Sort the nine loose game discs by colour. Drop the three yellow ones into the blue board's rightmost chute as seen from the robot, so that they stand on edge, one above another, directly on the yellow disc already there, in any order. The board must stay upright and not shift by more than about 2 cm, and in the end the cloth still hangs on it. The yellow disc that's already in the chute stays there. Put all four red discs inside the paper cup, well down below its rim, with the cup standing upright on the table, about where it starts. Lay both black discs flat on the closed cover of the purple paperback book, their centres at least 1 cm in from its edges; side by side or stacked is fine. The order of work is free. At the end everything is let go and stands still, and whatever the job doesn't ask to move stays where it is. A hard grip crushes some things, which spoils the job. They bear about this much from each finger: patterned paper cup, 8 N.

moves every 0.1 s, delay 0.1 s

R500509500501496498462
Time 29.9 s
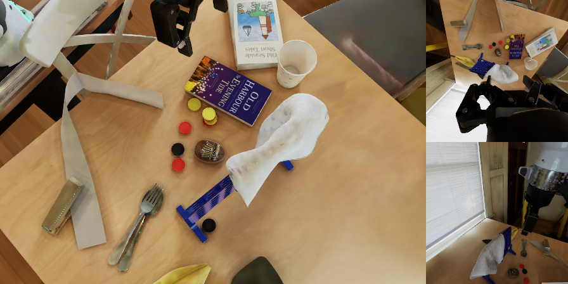C575 R499631324512597478554512583088e377550375

R501518500501491497462
R501532501502485494465
R500542502504480492475
R498535502504484493485
R496536501503483493495
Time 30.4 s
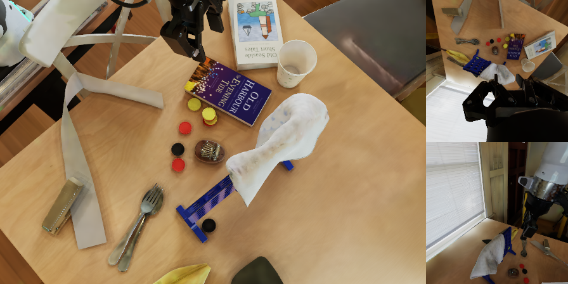C575 R500640324520596482543508590053e376550374

R498537502503480492500
R499530503503483493500
R499535502503482493500
R501538502503480492500
R502531501503483493500
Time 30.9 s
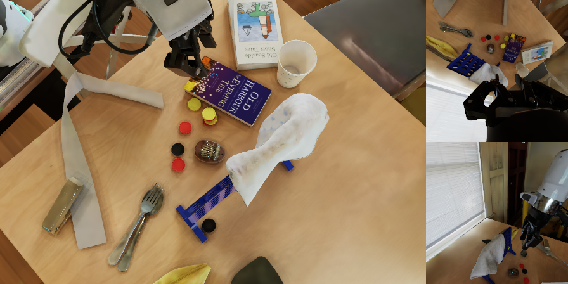C575 R499653325530595491523502597050e377550371

R501535500503482492500
R502538500502481491500
R502531500502484493500
R502536499501483493500
R503538499501481492500
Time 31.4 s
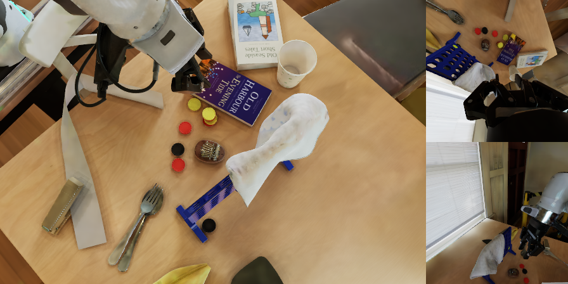C575 R499666326539592503502496600050e382550366

R503531498501484493500
R503536496500482492500
R505539496500480491500
R507531496500483492500
R509535496501481492500
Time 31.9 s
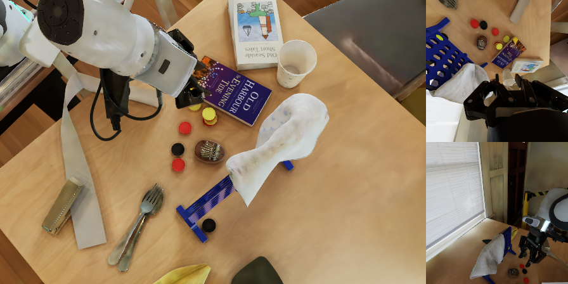C575 R497680327545588515480494598050e391551361

R510538497502479491500
R511530496502483492500
R511535494503482492500
R511538494503481491500
R511531494503484492500
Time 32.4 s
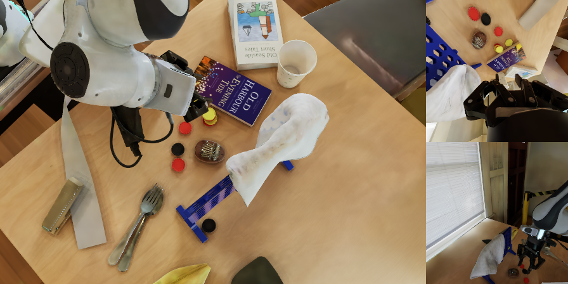C575 R497693328547584528458493591050e403555357

R510536493503483491500
R510539494503481490500
R510531495503484491500
R509533494503485491500
R510531494503485491500
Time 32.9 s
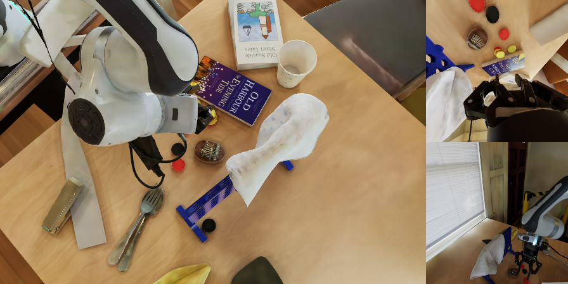C575 R497707329545579542438494578050e417563350

R511529495503486491500
R511524495502488492500
R510520495502490493500
R510516497502491494500
R509512497502492494500
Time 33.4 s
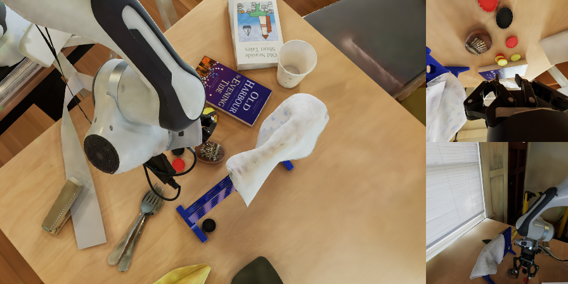C575 R497717328543575550427496568050e425570345

R508510497502493495500
R507509497502493495500
R506509498502494495500
R505509498501493495500
R504507498501494496500
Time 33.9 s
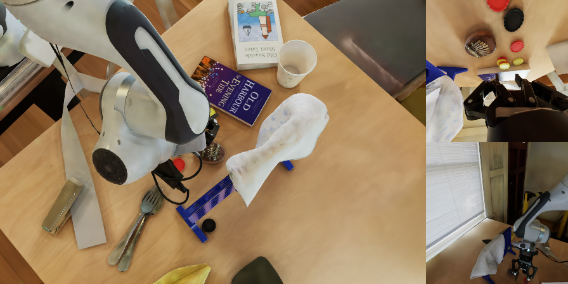C575 R498721328543573553423498564050e428574342

R505504498501495497500
R505501498501496497500
R504499498501497497500
R504497498501497498500
R503497498502498498500
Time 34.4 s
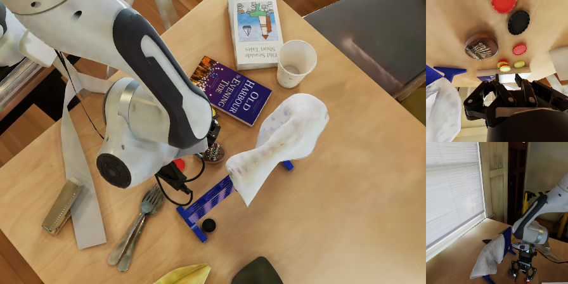C575 R499723328542572555421499562050e430576341

R503497498502498498500
R503498498
R501499498
hold
hold
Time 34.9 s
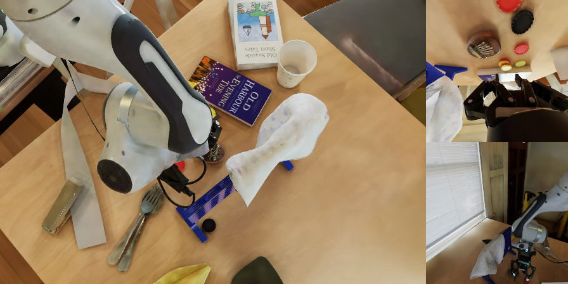C575 R499722327543571556421499561050e430576340

hold
hold
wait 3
R500505502
R501508504
R502511505
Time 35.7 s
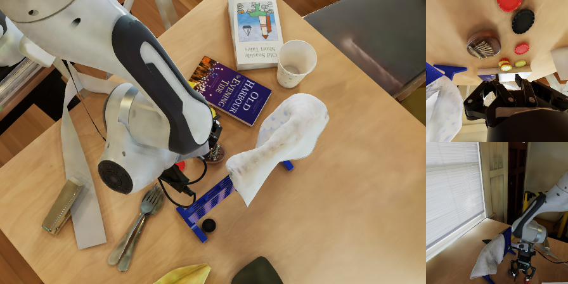C575 R499722328542570557420499560050e430577339

R502511504
R504511502
R504510500
R505509499
R505508499
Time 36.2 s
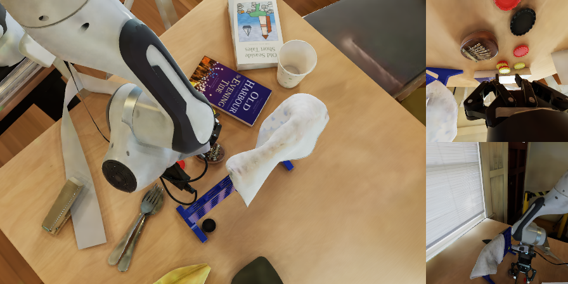C575 R499726330541570558419498559050e431578339

R505506499
R505505498498503499500
R505505498498503499500
R504505498498503499500e499502494
R504505497498503499500e498502494
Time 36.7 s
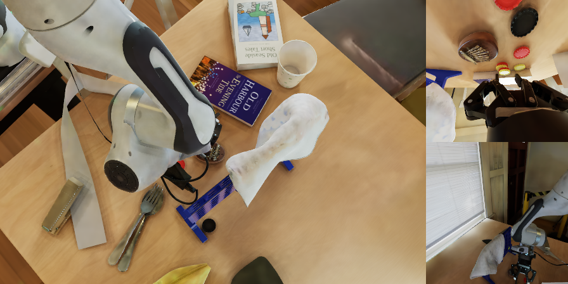C575 R499727330540570558419498558050e432579339

R504504497498503499500
R503503496498503499500
R502503496
R502503496
R502502497
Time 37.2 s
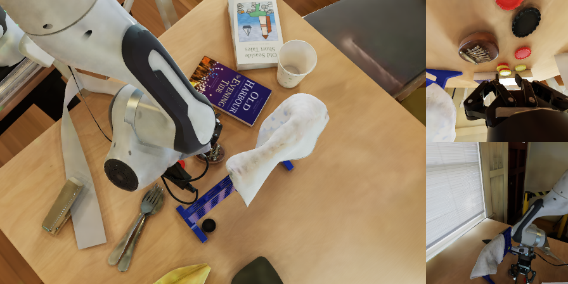C575 R500727330541570558419499559050e432580337

R501501499
R500501500
hold
hold
hold
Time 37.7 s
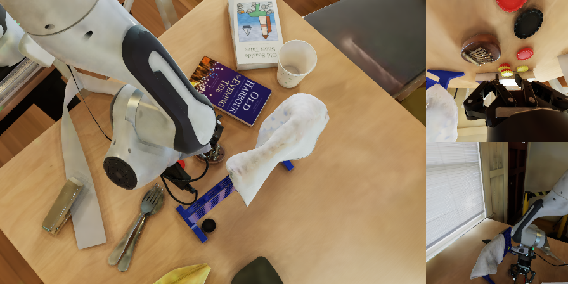C575 R500728330543571556421500561050e432580337

hold
hold
R499499500501499500460
R499499500501499500460
R500499500501499500460
R500499501501499500463
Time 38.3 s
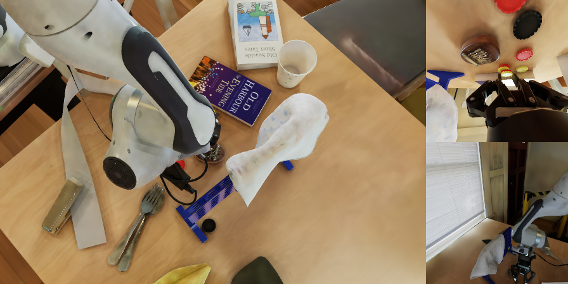C575 R500728329543571556421500561034e432580337

R500499501501499500470
R500499501501499500470
R500499501501499500470
hold
hold
hold
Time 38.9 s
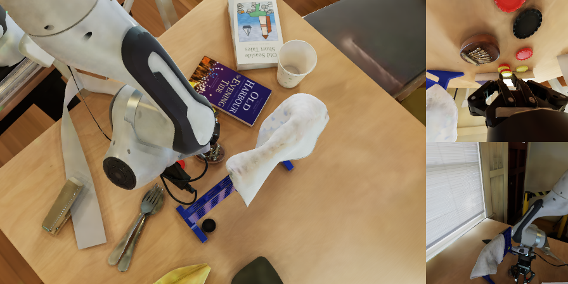C575 R500728330543570556420500561030e432580337

hold
R496487500498499501490
R491474501496498502490
R484458497490495504490
R476445493485493506490
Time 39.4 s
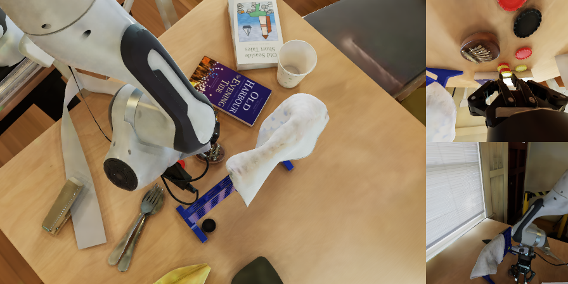C575 R499726330541571557418501558030e430578338

R471442489479491508490
R470444488477490508490
R470448489476490508490
R469453488476490508490
R469455487476490508490
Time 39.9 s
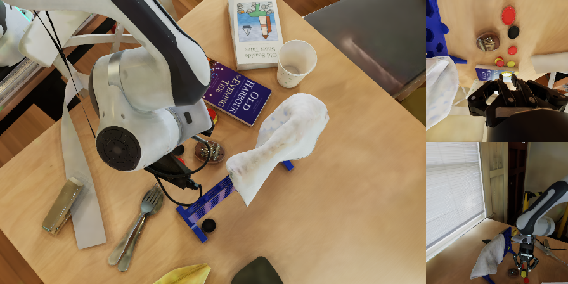C575 R491708323524588541409506541030e416563348

R470456486476490507490
R473456485476490506490
R476456484476489504490
R481458483476489502490
R485459482477488500490
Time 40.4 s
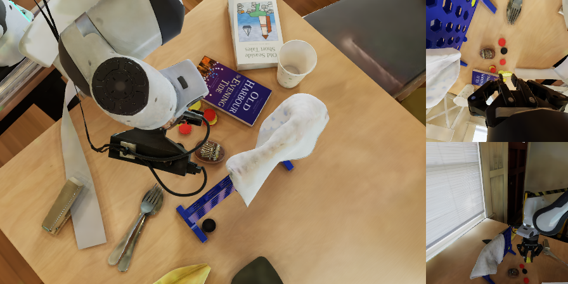C575 R481694313508598515402505520030e402555355

R491461481478488498490
R496463479478487497490
R502466477479486495490
R505468476480486493490
R508470474480485492490
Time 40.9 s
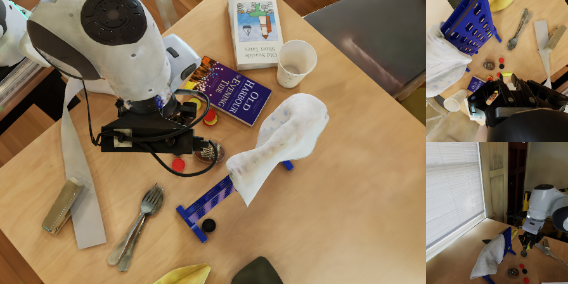C575 R479683304506599490400506500030e391552358

R510471473481484492490
R511471473481484491490
R513471474481484491490
R513472475481483491490
R514472477482483491490
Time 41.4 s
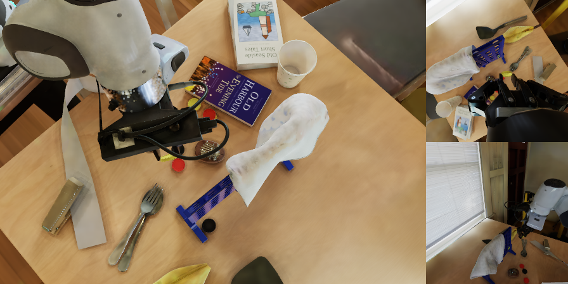C575 R482673289516593467404508475030e387551358

R514472478482483491490
R515471478482483491490
R519477477483483492490
R522482478484484492490
R523490485489488493490
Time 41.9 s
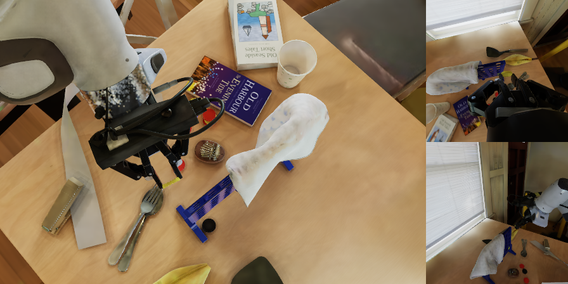C575 R484665276530580449413502452030e385551357

R525501491493490493490
R527509496497492494490
R527512498499494495490
R525513500500495495490
R524512502501496495490
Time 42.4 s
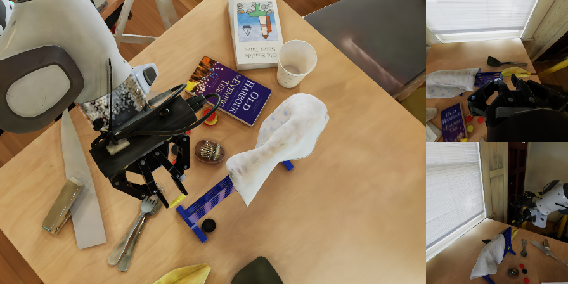C575 R487664269538572442418497442030e390552353

R522510504502496495490
R520509505503496495490
R519509506503496496490
R517509507503496496490
R515507510504497496490
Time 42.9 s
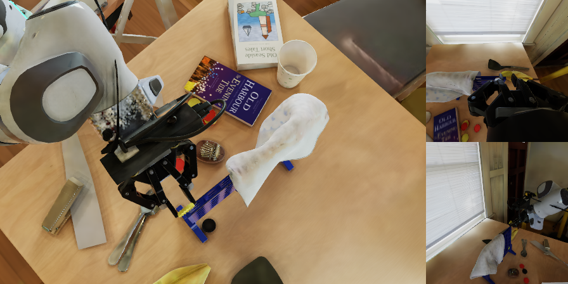C575 R490667266542568440421495439030e396554350

R513506512505498496490
R512504513506499497490
R511504513506499497490
R510503514506499497490
R508503512505499498490
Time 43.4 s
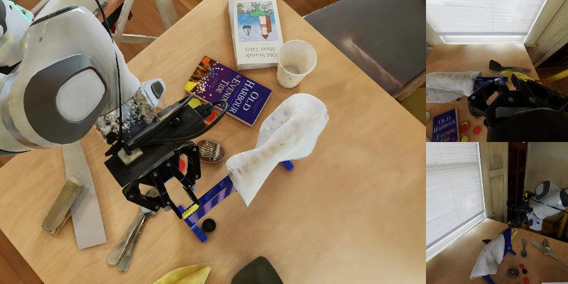C575 R492668266544568441422496438030e397555349

R505503508503499499490
R503502504
hold
hold
hold
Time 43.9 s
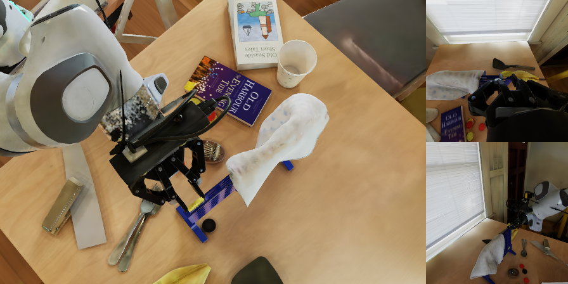C575 R494669268545569444422499437030e398555348

hold
R501502499
R502504499
R501506500
R501507500501500501490
R500506500
R499504499
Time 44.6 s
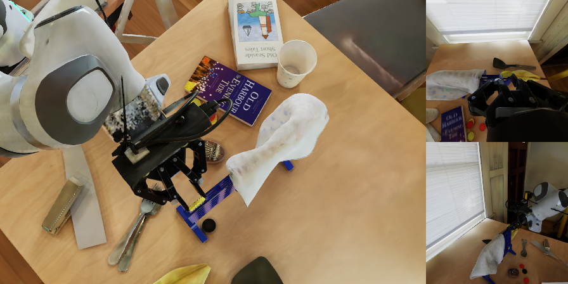C575 R494670269545570444422500437030e399556348

R499503500
R499503500
R499503500
R499503499
R499503499
